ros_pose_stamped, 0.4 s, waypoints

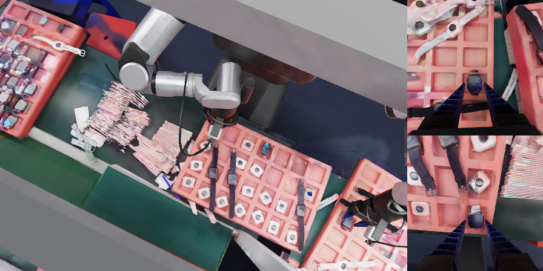R 195 -52 68, 23 1 -97, 10 -100 1, 47. L 313 536 42, 47 -10 -88, -14 -99 4, 47. Camera 453 14 1086, -19 -9 -98, -42 91 0
right_pose: {position: {x: 0.1952, y: -0.0518, z: 0.0677}, orientation: {x: 0.992, y: 0.048, z: 0.115, w: 0.002}}
right_gripper: {position: 0.0474}
left_pose: {position: {x: 0.3133, y: 0.5361, z: 0.0424}, orientation: {x: 0.967, y: -0.063, z: 0.245, w: 0.038}}
left_gripper: {position: 0.0475}

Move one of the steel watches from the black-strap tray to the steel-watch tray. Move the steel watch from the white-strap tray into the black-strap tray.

right_pose: {position: {x: 0.1972, y: -0.0531, z: 0.0609}, orientation: {x: 0.992, y: 0.051, z: 0.117, w: 0.004}}
right_gripper: {position: 0.0242}
left_pose: {position: {x: 0.3127, y: 0.5362, z: 0.0347}, orientation: {x: 0.967, y: -0.063, z: 0.245, w: 0.037}}
left_gripper: {position: 0.0235}
